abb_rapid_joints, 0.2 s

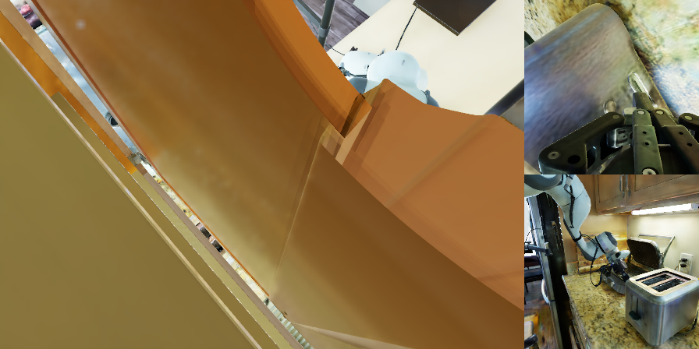R joints 28 35 -2 -101 -46 110 84, 592 105 340, 8 -73 -68, 55 60 -58, 1. Camera 705 218 1484, -25 -25 -93, -72 70 0
MoveAbsJ [27.6,35.2,-2.1,-101.0,-45.8,109.5,83.7], vmax, fine, tool0;
g_MoveTo 0.7;

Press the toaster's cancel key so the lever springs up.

MoveAbsJ [27.9,35.1,-1.9,-100.6,-44.5,107.4,82.0], vmax, fine, tool0;
g_MoveTo 0.1;
